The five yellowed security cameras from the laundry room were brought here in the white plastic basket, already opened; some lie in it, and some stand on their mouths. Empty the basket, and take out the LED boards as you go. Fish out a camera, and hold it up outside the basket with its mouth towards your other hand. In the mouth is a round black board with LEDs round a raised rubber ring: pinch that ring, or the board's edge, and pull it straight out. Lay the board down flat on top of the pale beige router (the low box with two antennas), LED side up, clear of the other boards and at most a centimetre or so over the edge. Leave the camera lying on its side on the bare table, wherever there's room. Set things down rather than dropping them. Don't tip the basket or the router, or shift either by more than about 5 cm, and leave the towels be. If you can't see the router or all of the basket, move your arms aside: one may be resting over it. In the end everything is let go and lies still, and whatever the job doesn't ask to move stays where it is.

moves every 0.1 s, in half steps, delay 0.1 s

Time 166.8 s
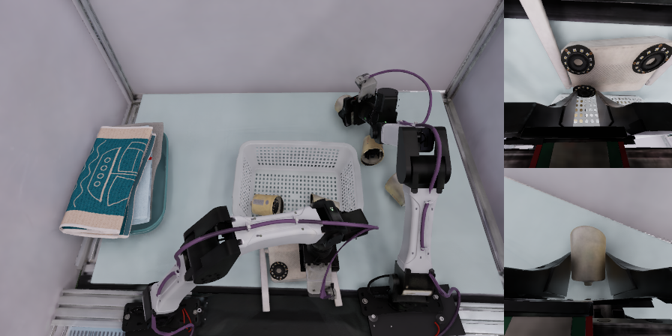C558 R568733453462537585591502541063 L527729328501600500400501502040

R489498514 L501512496
R489498511 L501506496
R490498510 L501502496
R490498510 L499502494
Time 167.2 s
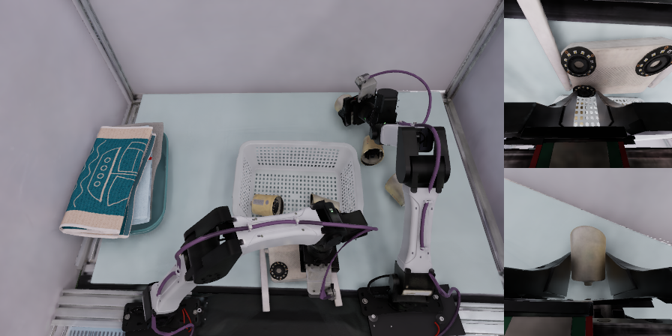C558 R568733454462535585591501541063 L527731328501600500400501502040

R488498509 L499502494
R488498509 L499502494
R490498507 L498502496
R491498505
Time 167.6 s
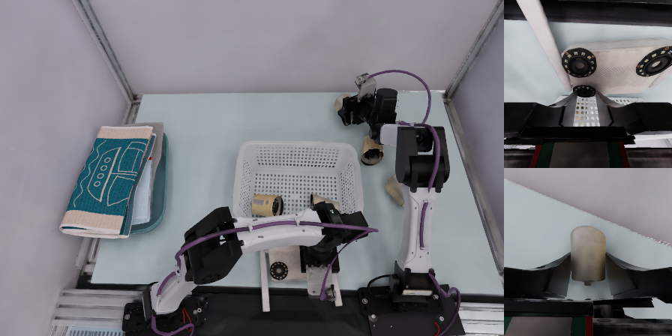C558 R568733455461535585591501541063 L527731328501600501400501503040

R494498501
hold
hold
hold
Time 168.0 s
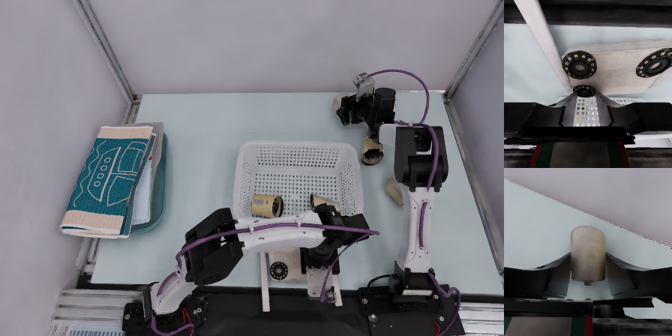C558 R567733455461534585591501541063 L527731327500600501400500504040

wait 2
R501498498499500502520 L498500499499500502514
R501498498499500502520 L498500499499500502513
R501498498499500502519 L500498497500500500513
R502496501
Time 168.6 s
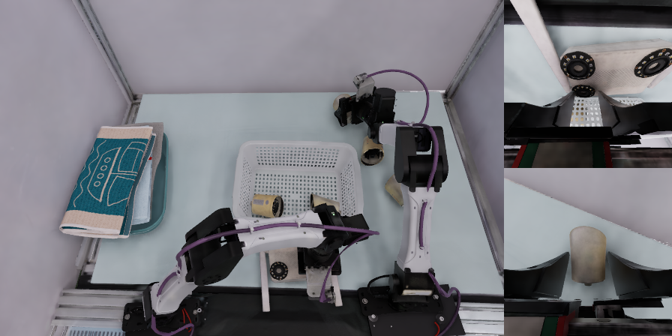C558 R567733455461535585591502541081 L527731327499600501400499504051

R500492503
R500492503
R500492503
R500462503501498498500 L502484497
R500432503500496497500 L500472493
R500404503498494496500 L500458490
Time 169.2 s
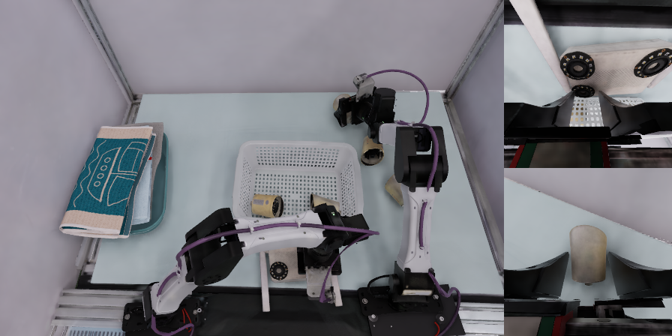C558 R567733455461537584591503541082 L527731327499600501400499504052

R500402500501494496500 L502458491
R496388479495482491500 L504442488497496488500
R489386459484472485500 L503432487493494480500
R482404431478466483500 L501420486491492473500
